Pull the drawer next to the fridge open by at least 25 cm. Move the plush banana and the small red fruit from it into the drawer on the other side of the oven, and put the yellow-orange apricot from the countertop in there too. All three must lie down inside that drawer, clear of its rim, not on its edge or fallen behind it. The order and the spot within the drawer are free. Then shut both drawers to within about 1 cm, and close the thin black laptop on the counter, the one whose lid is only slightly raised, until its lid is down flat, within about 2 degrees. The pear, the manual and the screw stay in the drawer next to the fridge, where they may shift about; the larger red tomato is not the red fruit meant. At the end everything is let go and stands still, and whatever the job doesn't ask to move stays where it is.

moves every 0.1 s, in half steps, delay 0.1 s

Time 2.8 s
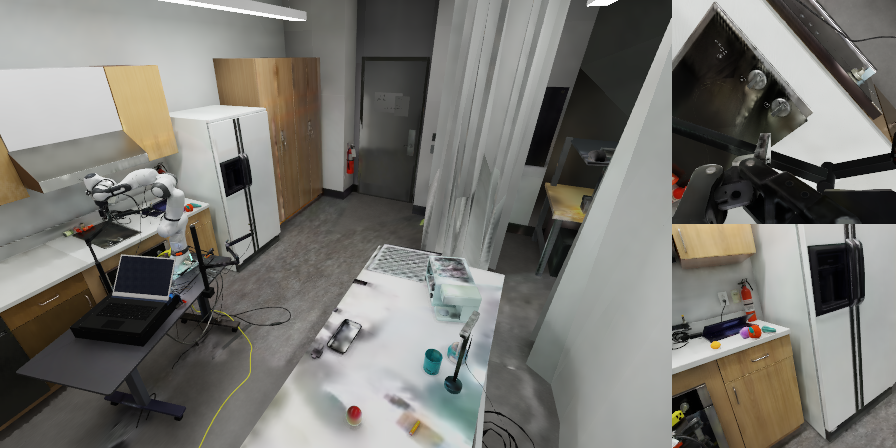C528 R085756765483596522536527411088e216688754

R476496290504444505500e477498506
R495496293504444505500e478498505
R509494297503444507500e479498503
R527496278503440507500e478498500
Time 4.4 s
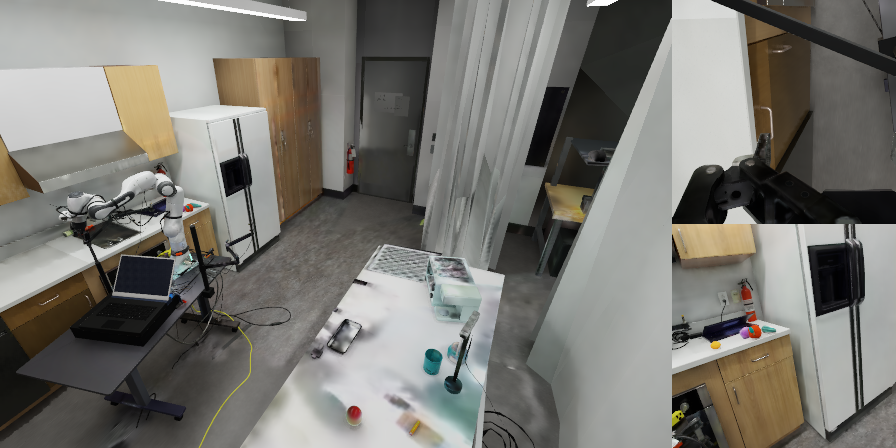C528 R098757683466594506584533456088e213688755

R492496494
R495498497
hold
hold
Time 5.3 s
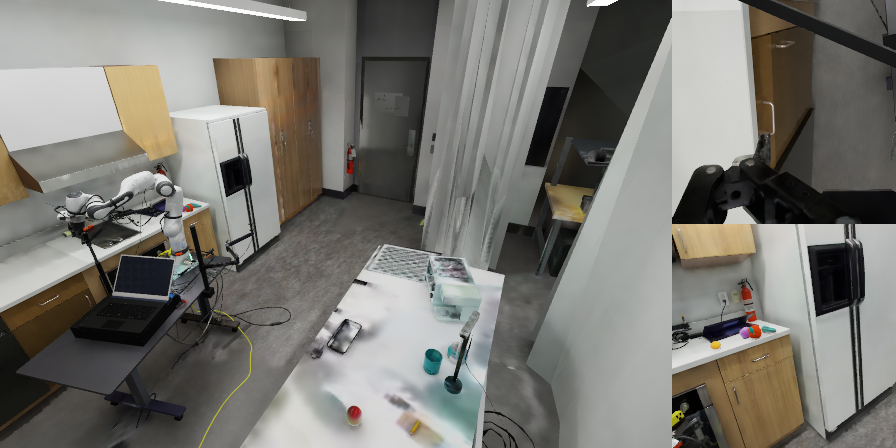C528 R096757682465594505584533458088e211688754

R460556459503504499500
R453560452503506499500
R447566446503508499500
R458552455500508500500
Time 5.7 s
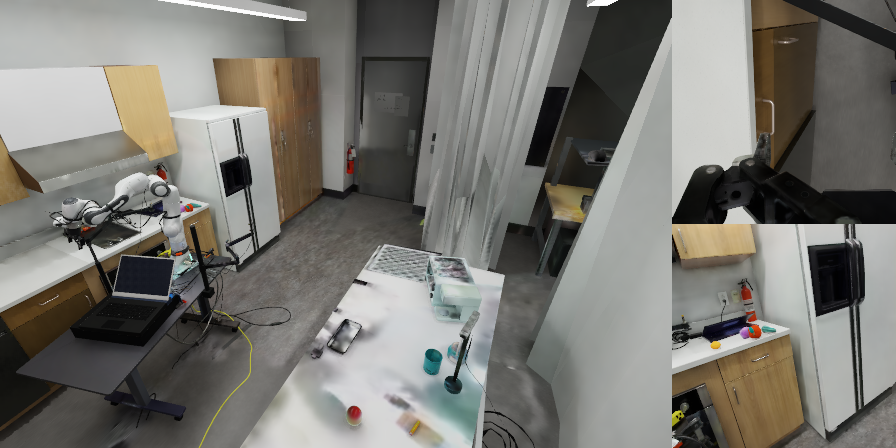C528 R090765677465593507585535461088e202688751

R455552456500508500500
R452552454500508500500
R448558449502508501500
R459548456500508500500
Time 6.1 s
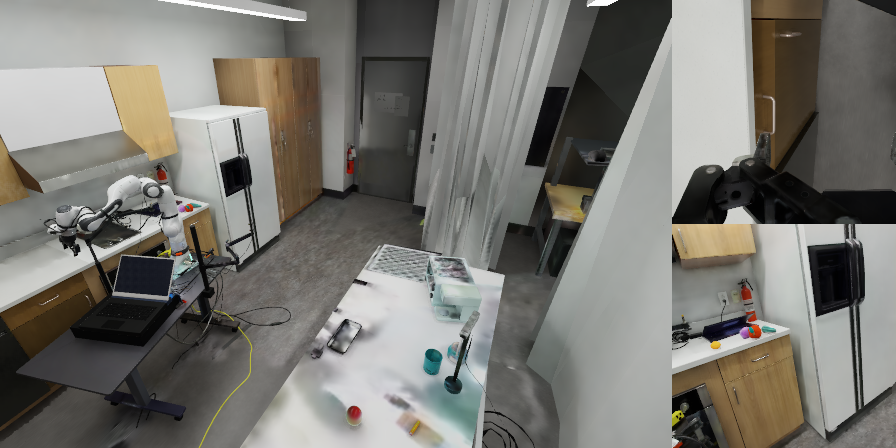C528 R083773672465593510585536461088e191690748

R458554455500508500500
R455558456500508500500
R451562451502508501500
R461552457500508500500
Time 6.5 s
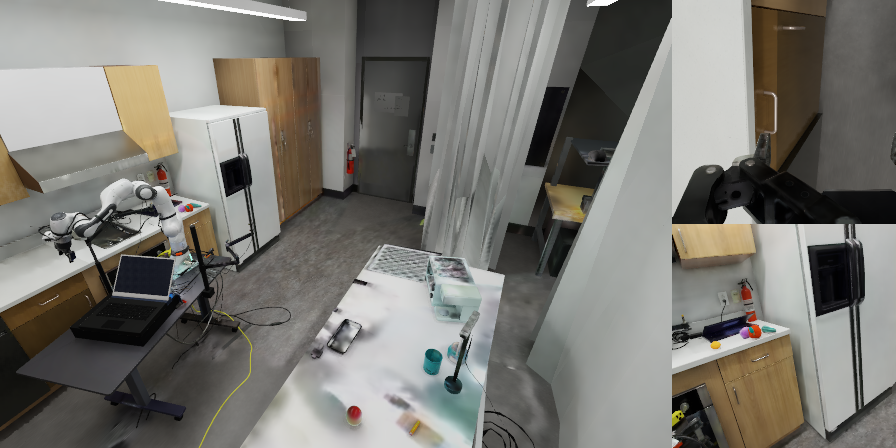C528 R077782667465593512585536461088e181694744

R459556461500508500500
R455560466502508501500
R450568467503510502500
R461556472502508501500
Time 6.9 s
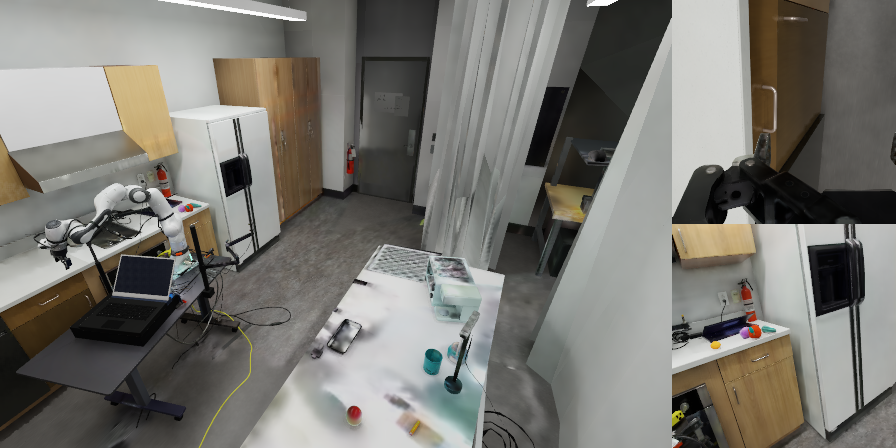C528 R071791662465593513584537462088e171699740

R460560474502508501500
R458564477502508501500
R452570478502510504500
R463556480501508503500
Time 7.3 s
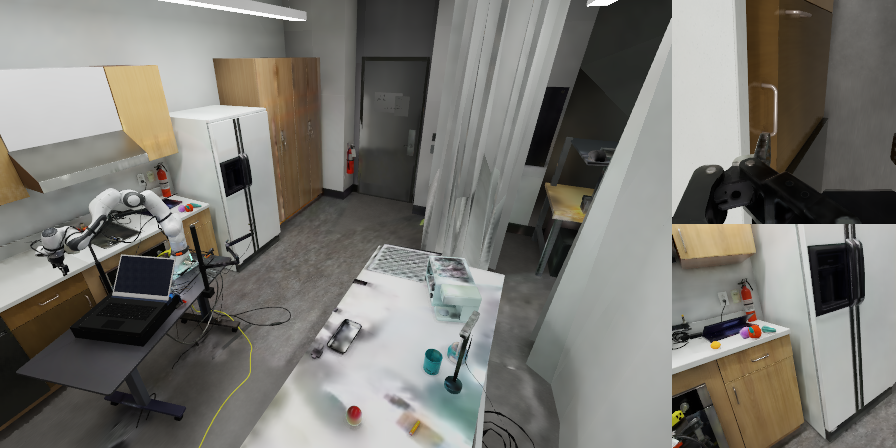C528 R065801660466593516584538462088e163705736

R460562481501508503500
R459564482501508503500
R453572484502508504500
R462558485501508503500
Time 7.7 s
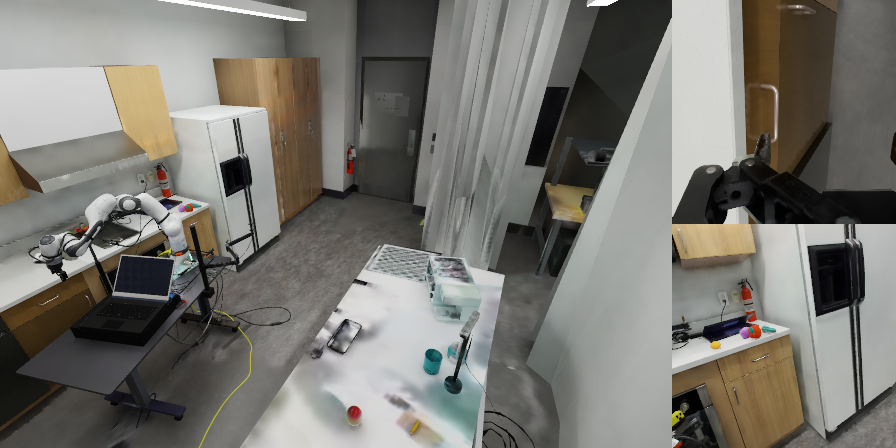C528 R060812659466592518584539462088e157712732

R461564484501508503500
R458566484499508504500
R452572485501508506500
R461558486499508504500
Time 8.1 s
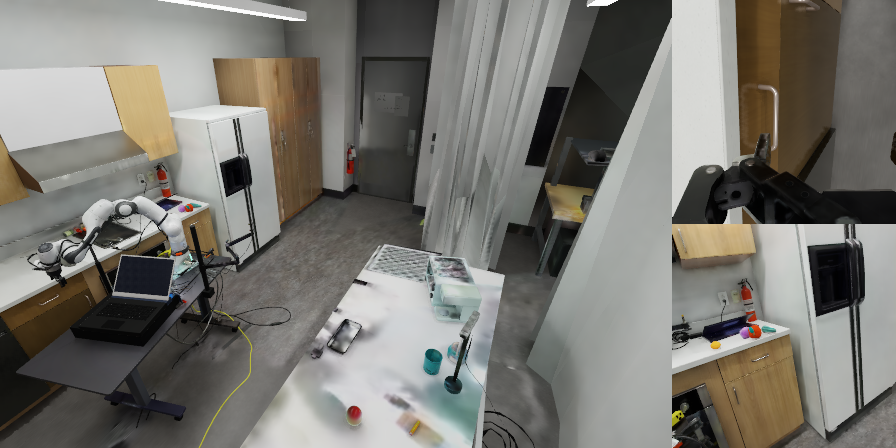C528 R055823658466592520584540462088e151720728

R459562485501508503500
R459560485499508504500
R457560486501508506500
R459556485501508506500
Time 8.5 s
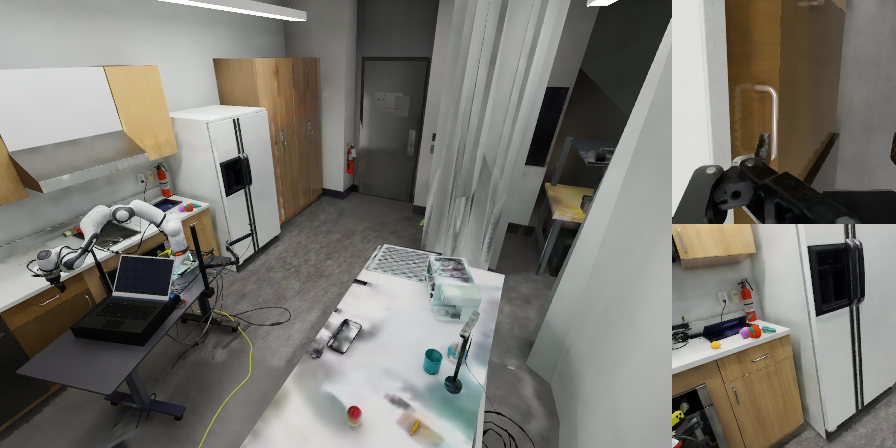C528 R050833658466591522583540462088e147728725

R468538486499506504500
R473528487499506504500
R474522488499506504500
R478518490499506504500
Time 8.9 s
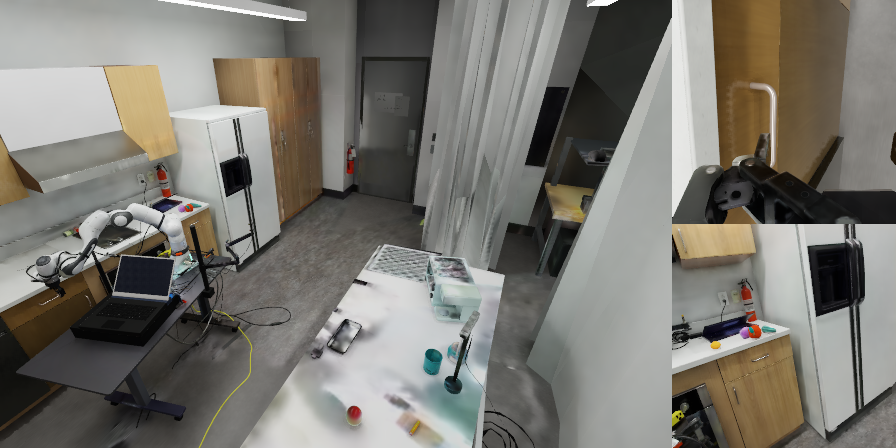C528 R046841657466591524583541463088e144735722

R479516491499506504500
R481514492501506503500
R483512493501506503500
R484510495501506503500
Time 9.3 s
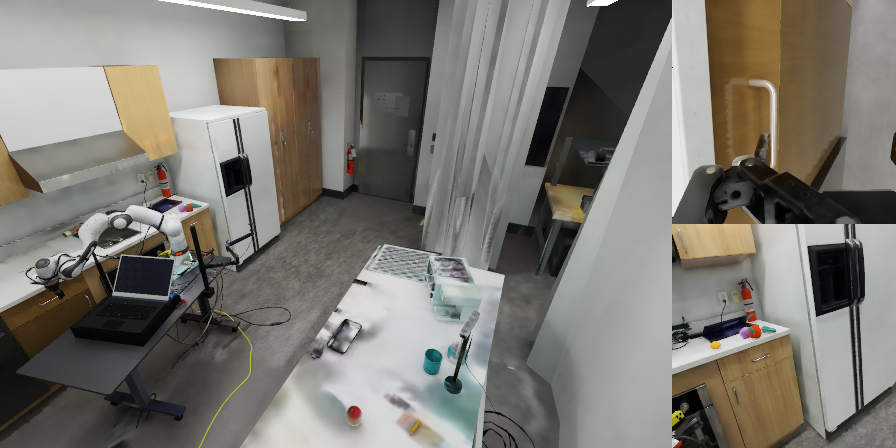C528 R044844656465591524583542462088e143739721

R486510496
R488508497
R489502498
R492496497
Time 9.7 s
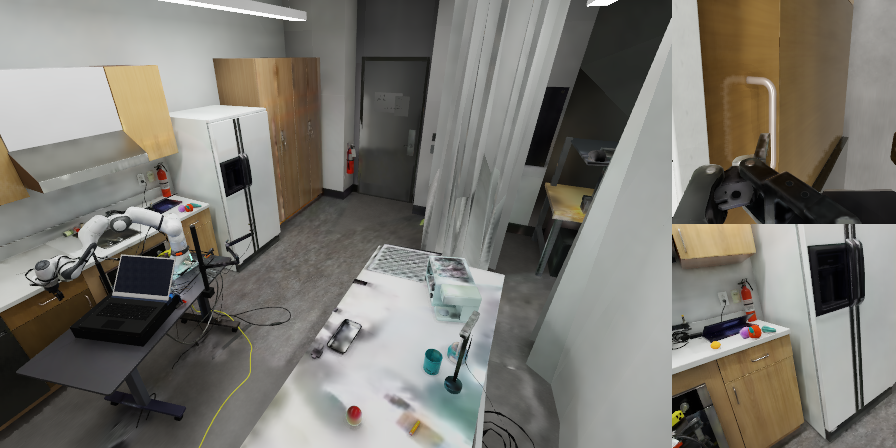C528 R043847656465591524582542462088e142742720

R494492498
R497490498
R497490501
R497492501
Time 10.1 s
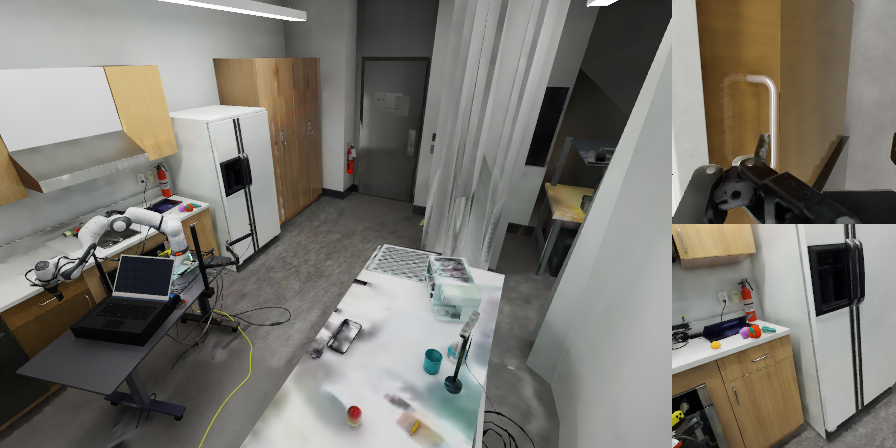C528 R042847655465591524582542461088e142743719

R499494502
R502496501
hold
hold
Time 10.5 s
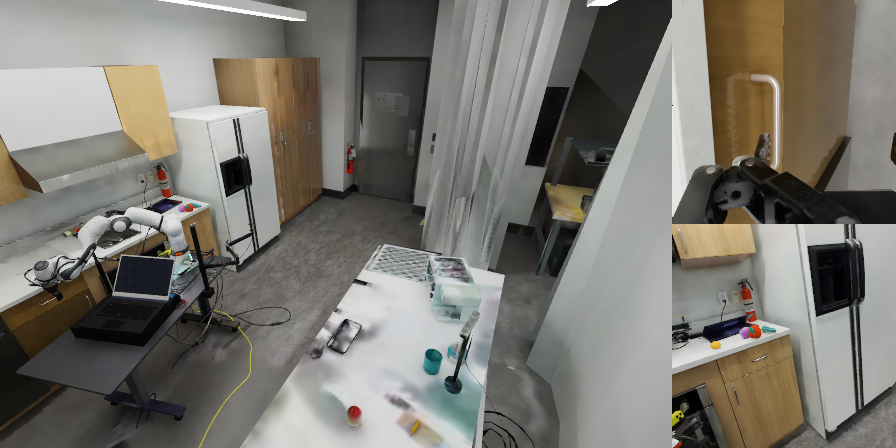C528 R042846655464590525582543461088e142743719

hold
hold
hold
hold
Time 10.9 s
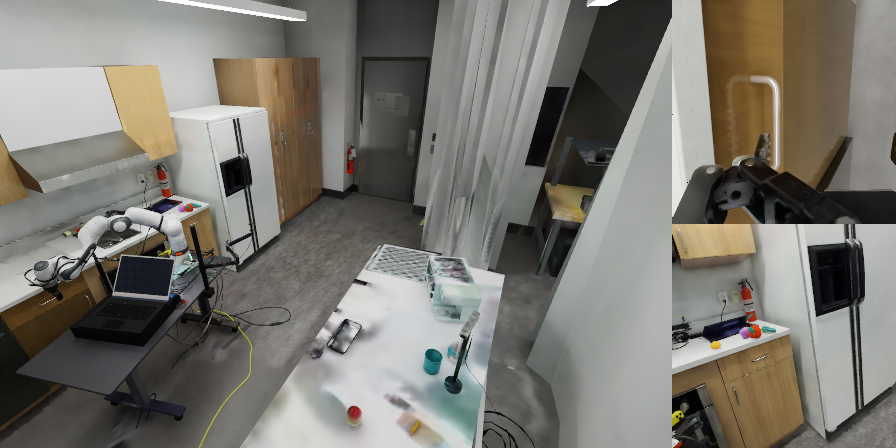C528 R042846656464590525581543460088e142743719

R488524507
R477548513
R466568518
R460576517
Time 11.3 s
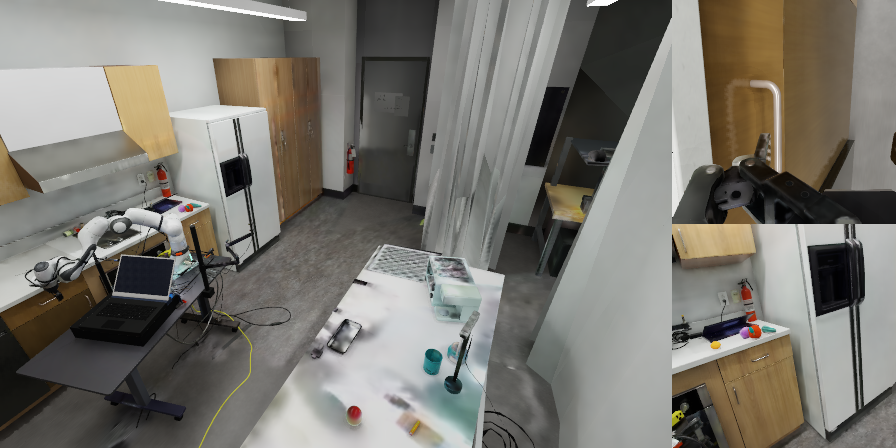C528 R041849657465590526581543460088e142746719

R460570510
R466550501494496501500
R468540498494494501500
R472530496494494501500
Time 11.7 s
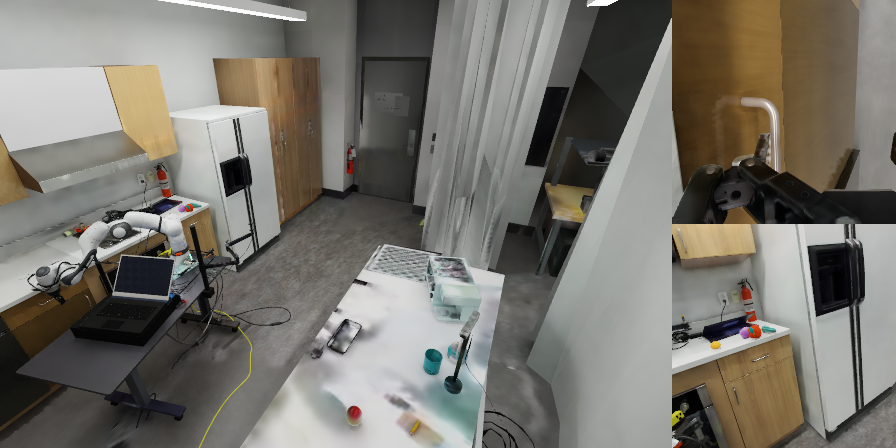C528 R037859661466590528580543458088e140754718

R473528497496492499500
R475526498496492499500
R479520496496492499500
R479518496496492499500
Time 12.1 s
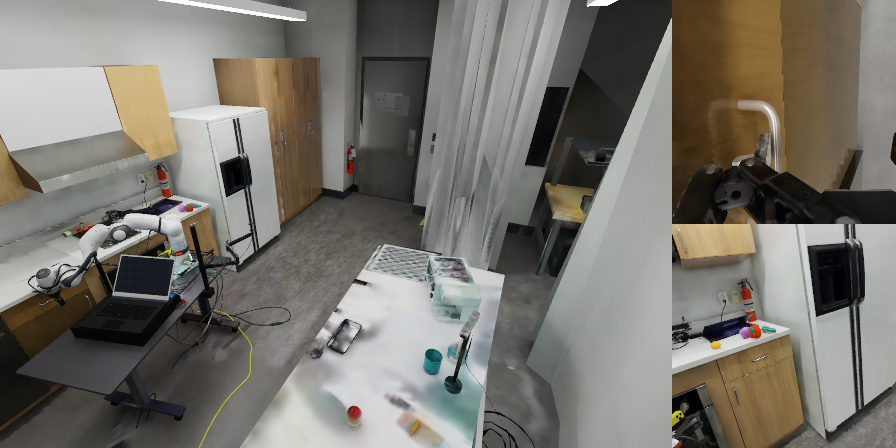C528 R035863661466590528579543457088e139758718

R482516495496492499500
R481518497497492501500
R481520497497492501500
R483516496497490501500
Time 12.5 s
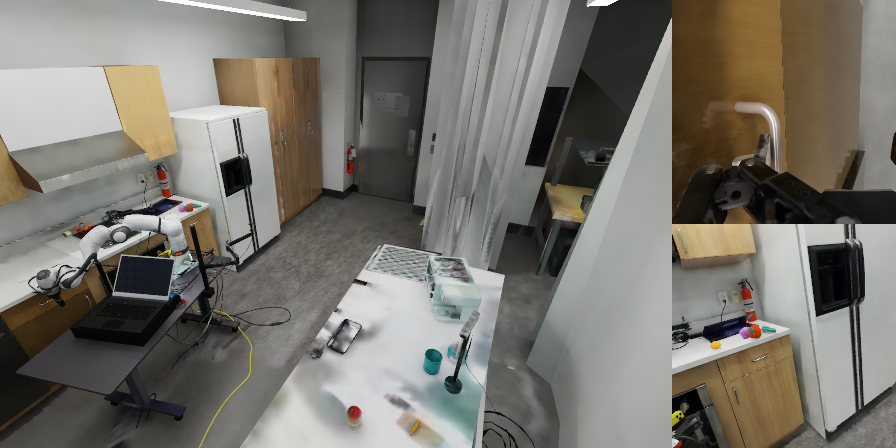C528 R034865662466590528579544457088e139761718

R484512495496490499500
R486506493496490499500
R488502492498492499500
R488500492498492499500
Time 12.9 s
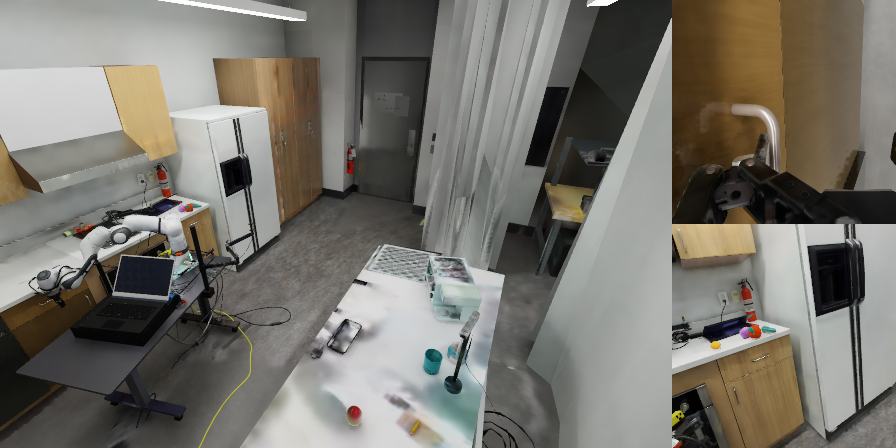C528 R033867662465590527579544457088e138763718

R490502493498492499500
R494502494497494498500
R498504496
hold
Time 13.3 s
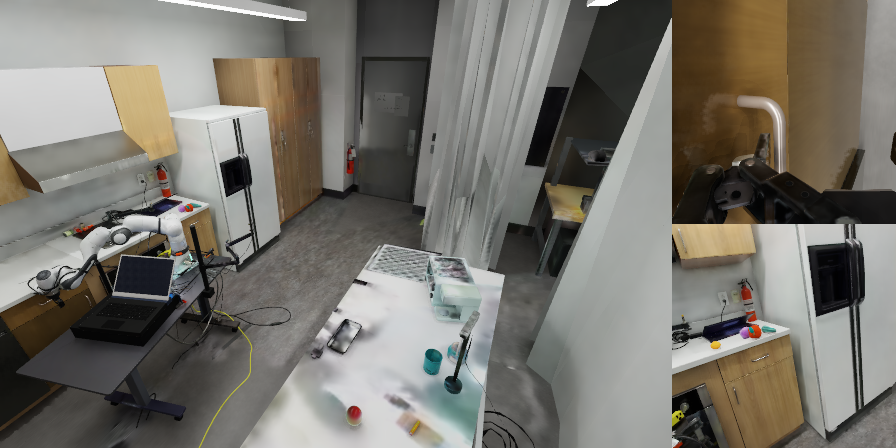C528 R032867661465590526580544460088e138764718

hold
hold
hold
hold
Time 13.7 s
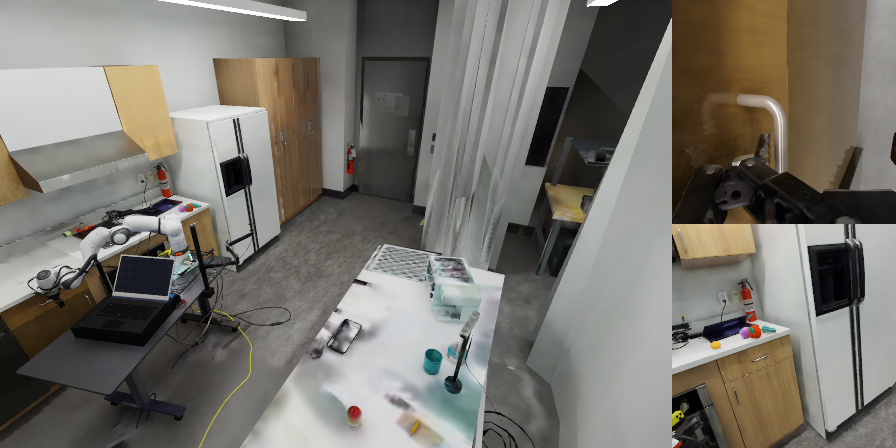C528 R032867661465590525581543460088e138764718

hold
R517498492495500489500
R532496485492500480500
R554496476497502476500
R578494470503504473500
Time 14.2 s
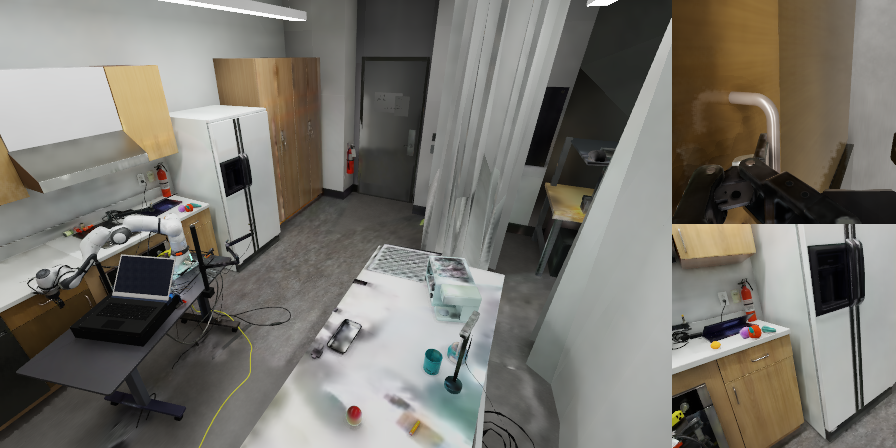C528 R033867660469592522583538458088e138764718

R588496465508506477500
R604498456513506480500
R612498454515506484500
R610500453515506488500
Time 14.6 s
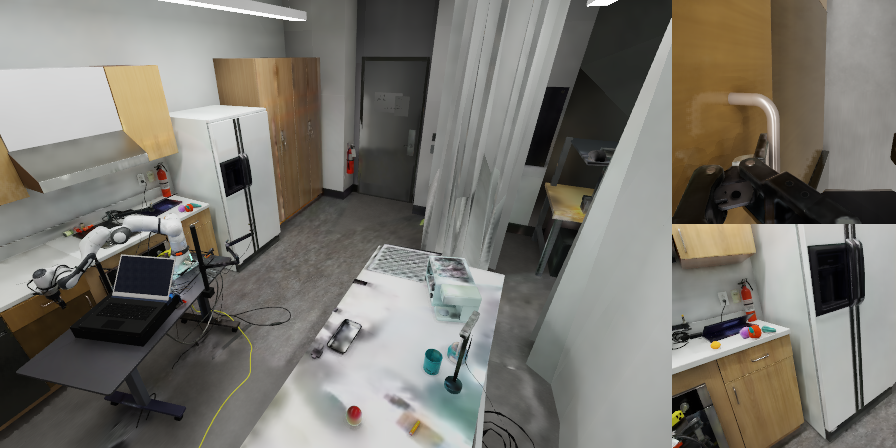C528 R041867656478594524585531458088e139764717

R614500451513508492500
R617498450512508493500
R616498454511508495500
R619496454507506497500
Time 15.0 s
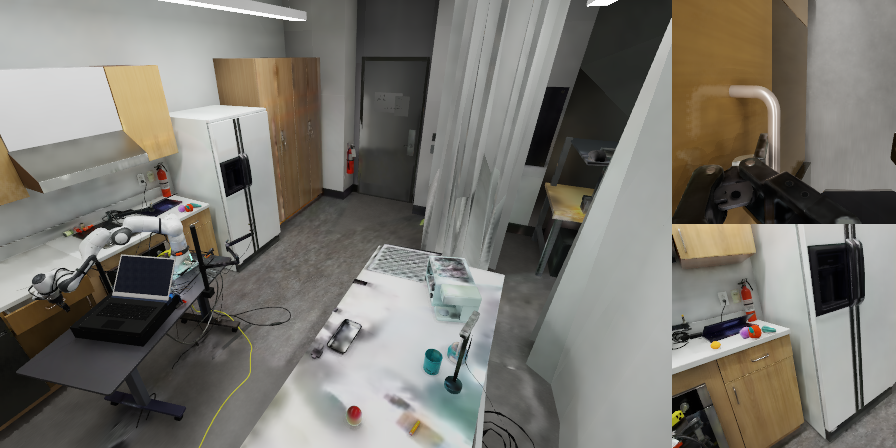C528 R053867650482594530586530459088e142763712

R621494455504506498500
R617494460500504500500
R617492460499504502500
R617492460495502504500
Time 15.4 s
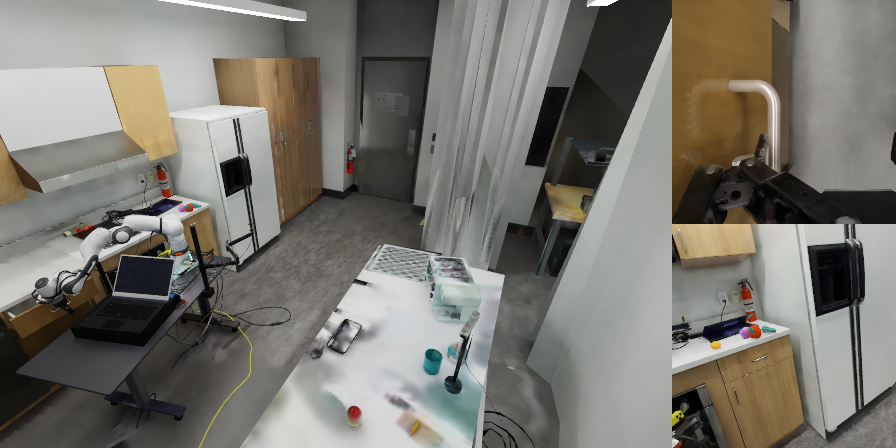C528 R066867643483594531586529459088e146758709

R614492462494502506500
R614492462493500507500
R615492463493500507500
R589492477496500507500
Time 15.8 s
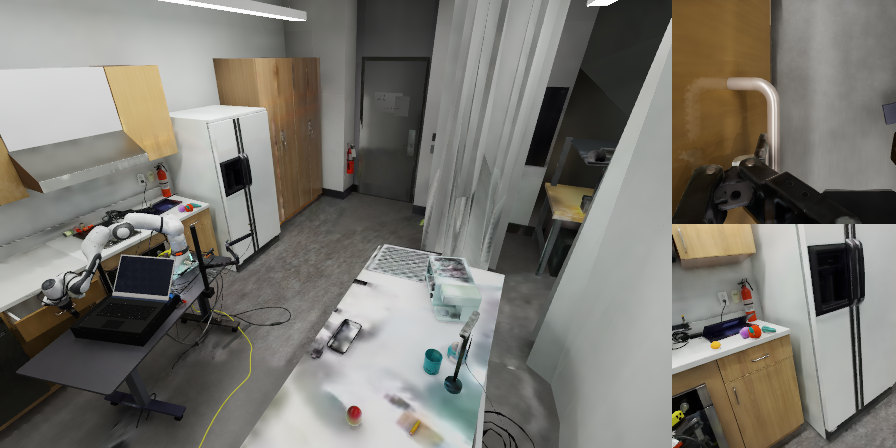C528 R079868635482595527586528458088e148751708

R563492491498502506500
R538492504501502506500
R522492514501504506500
R529458510499504504500
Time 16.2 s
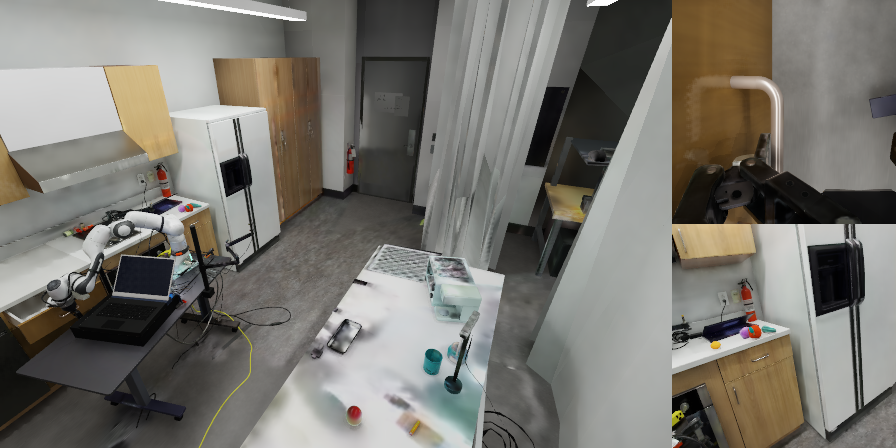C528 R086868632481595525587528459087e150747707

R534424506497502505500
R539382506496502502500
R540354512495502497500
R520344532496504495500
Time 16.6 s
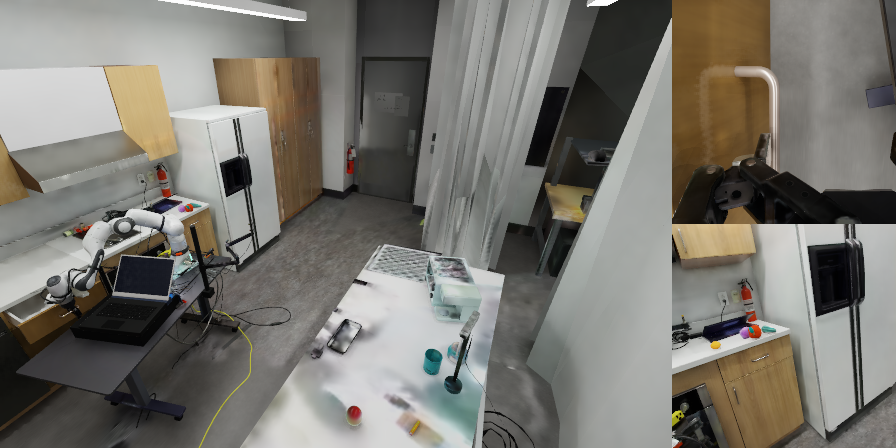C528 R088858628480596520587527458087e152740709

R501344553499502494500
R481352572500500493500
R469362580503498492500
R462370583503498492500
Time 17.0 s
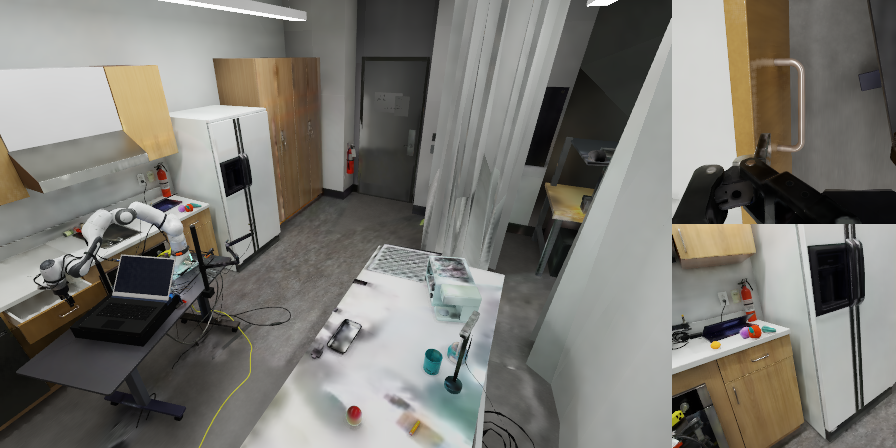C528 R085835630481597515586524455087e154727716

R462374580503498492500
R463376574501498491500
R464374570501498491500
R466384562501498491500
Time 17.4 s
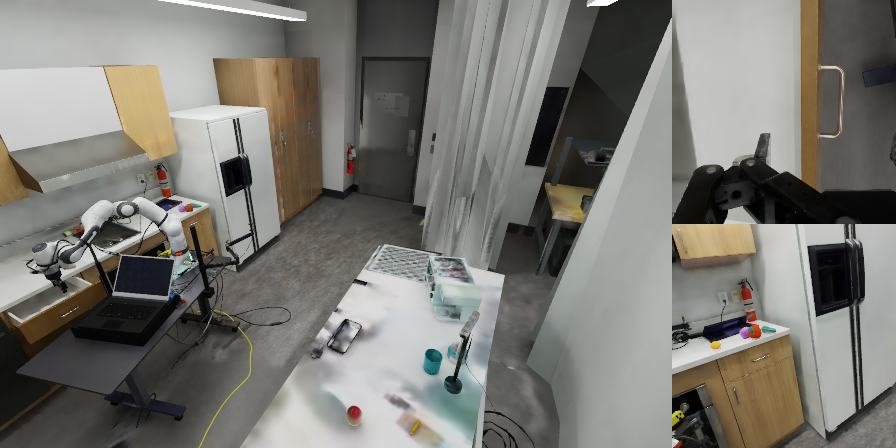C528 R076815639483598512587520455087e155718724

R469396554503498492500
R485434538503498492500
R499468523504498493500
R509492515504498493500
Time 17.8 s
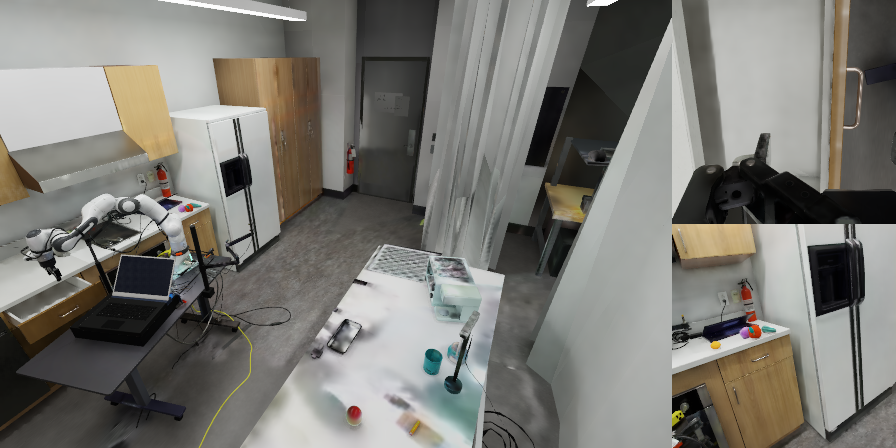C528 R070800645484598510587518455087e156714729

R514502512506498494500
R513502513506498494500
R513504513506500494500
R508502510505500496500
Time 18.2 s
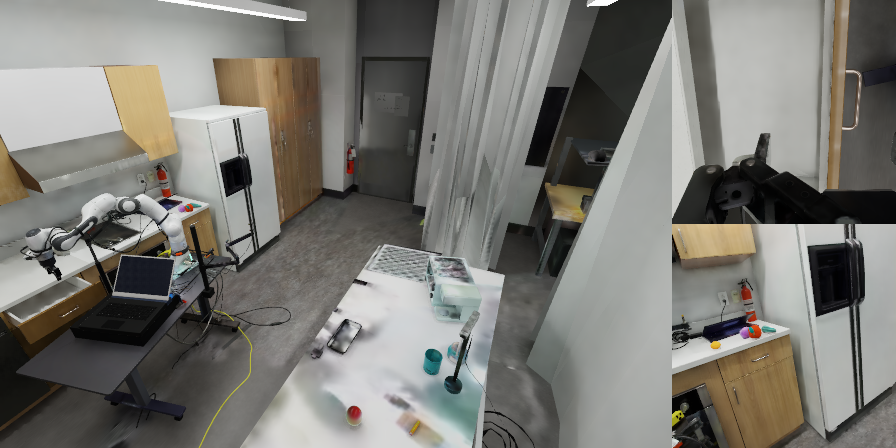C528 R071799645485598511588518456087e157714729

R504500508
hold
hold
hold
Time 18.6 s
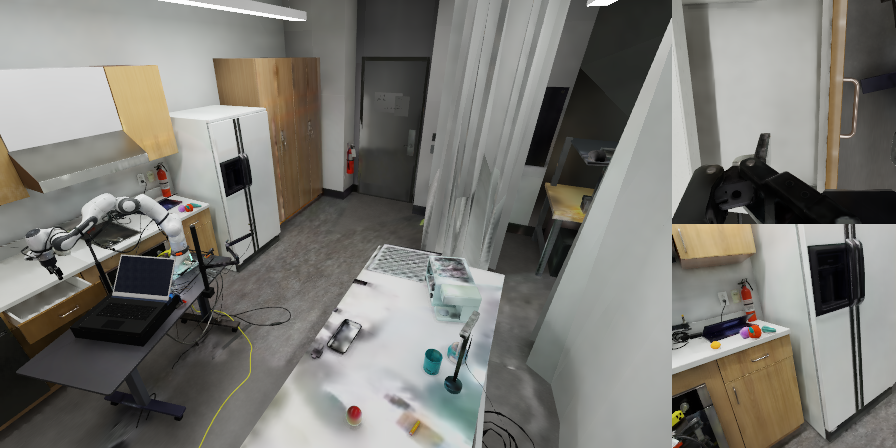C528 R072800647487598512588517456087e157714729

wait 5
R508494527498506499500
R514488555497512498500
R515488560497514498500
R521484581496518499500
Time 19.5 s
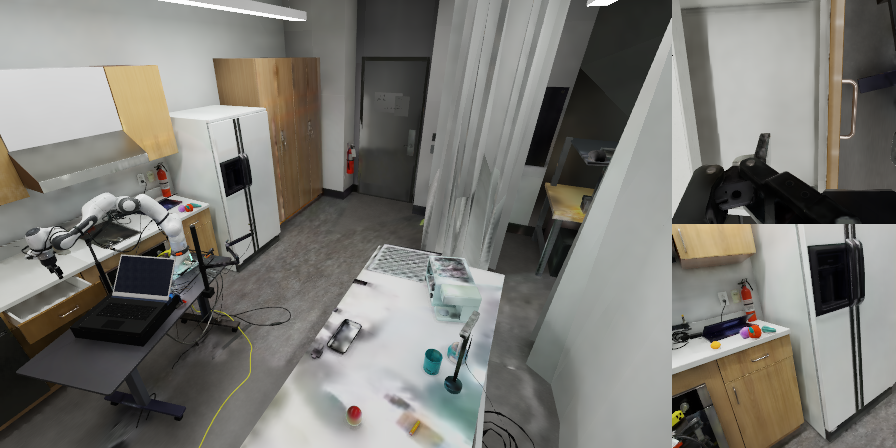C528 R072799649489599512587515454087e157713730

R530482589496520499500
R536482598494522501500
R531488580495518504500
R533488581495520504500
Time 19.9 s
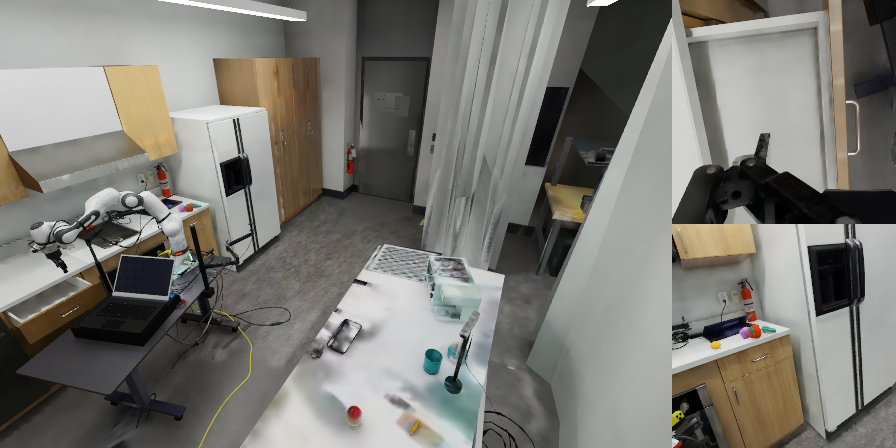C528 R074796660493599511584512447087e161706736

R535490585495522504500
R535490595493526503500
R529492579495522504500
R529490584494522506500
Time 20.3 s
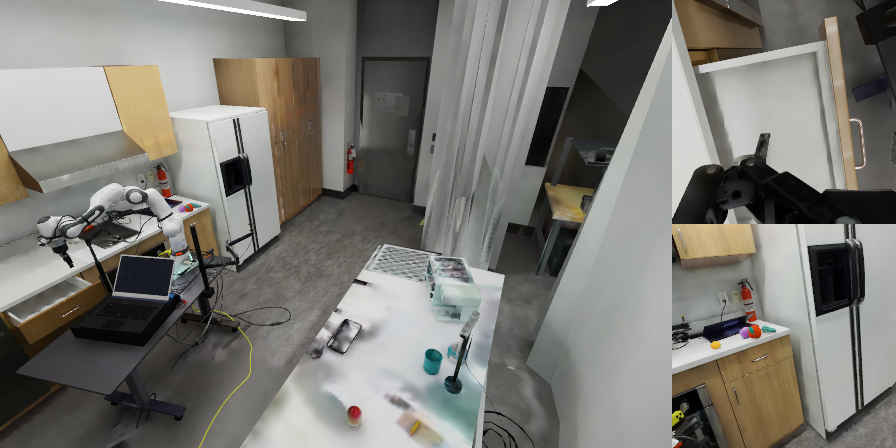C528 R077793671496599509579509439087e168700742

R531490587494524506500
R533490599495526504500
R526492584497522505500
R525492586497522505500
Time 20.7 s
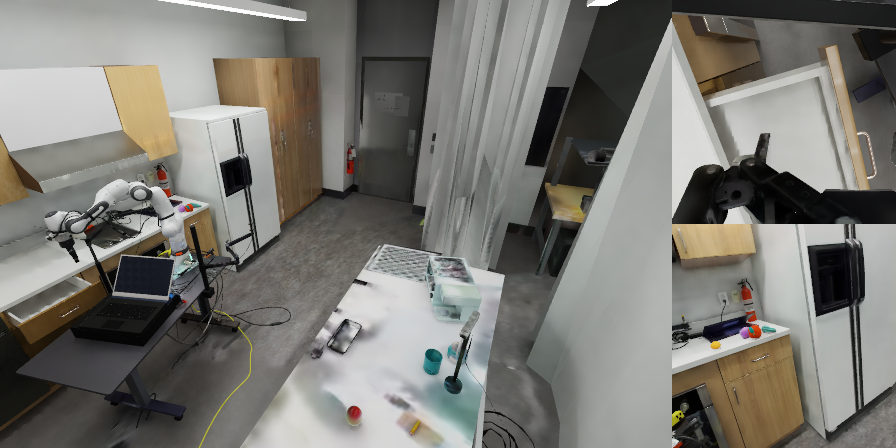C528 R081791682498600507573506432087e175695747

R528492588496522507500
R530492596494526506500
R524494583496520507500
R525494586497522505500
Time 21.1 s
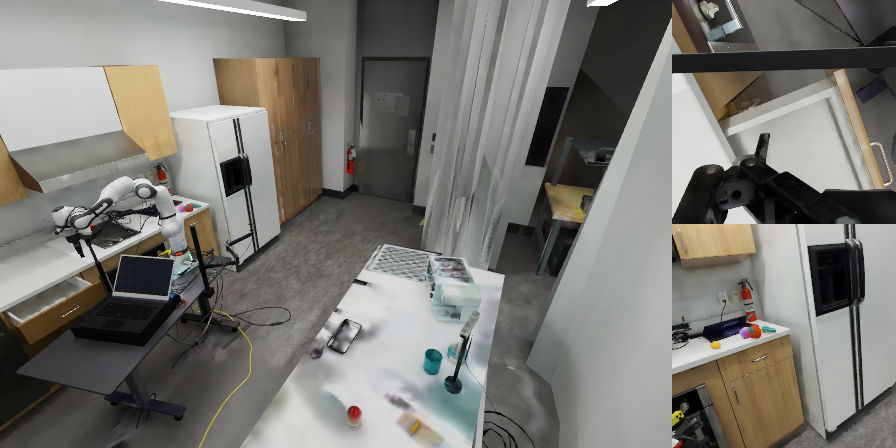C528 R084789693500600506565505424087e183692750

R525494589497522505500
R529496598495526504500
R523498582497520505500
R525498586497522505500
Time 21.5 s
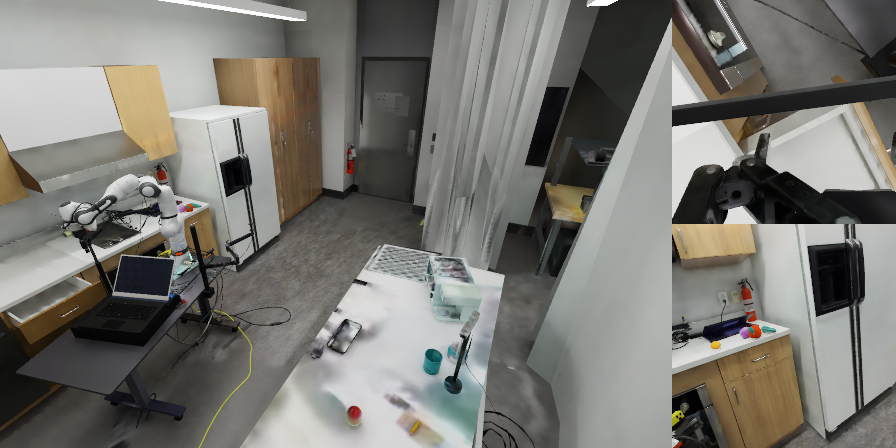C528 R087787705501600504556503417087e190690753

R525498589497524505500
R529498598497528505500
R523500582498524506500
R524500583498524506500
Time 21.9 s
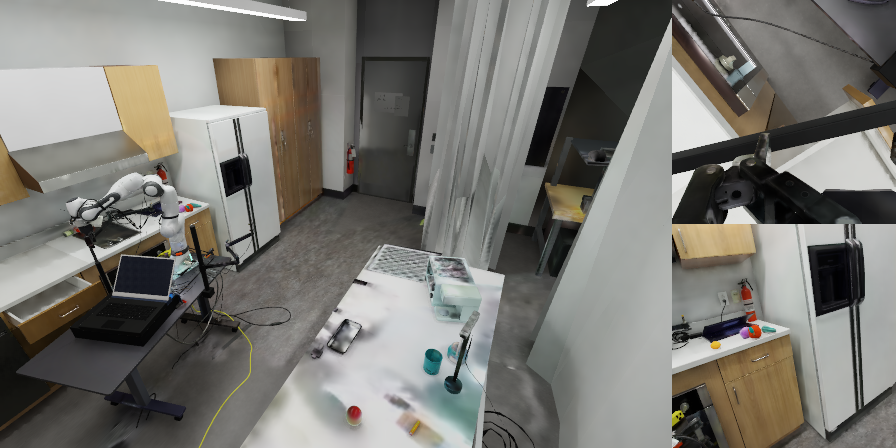C528 R089785716502600502547501412088e197688755

R527502587498528506500
R529502598498532506500
R524504580498528506500
R525504581499530504500
